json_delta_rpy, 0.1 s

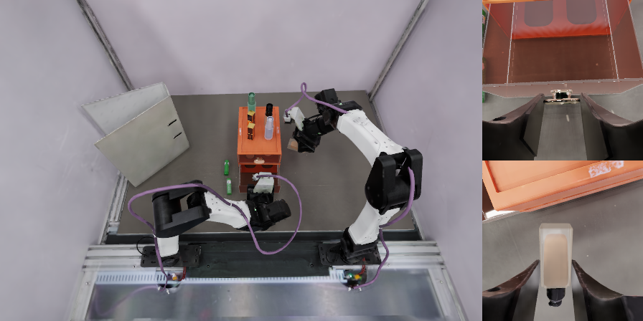R 362 -164 148, 18 55 -82, 95 -31 0, 32. L 222 -11 46, 90 -4 -43, -5 -100 -2, 39. Camera -155 30 924, 51 3 -86, -1 -100 -4

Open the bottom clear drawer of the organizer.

{"right": {"grip": 0.00}, "left": {"position": {"x": -5.3, "y": 0.2, "z": 0.0}, "grip": 0.00}}
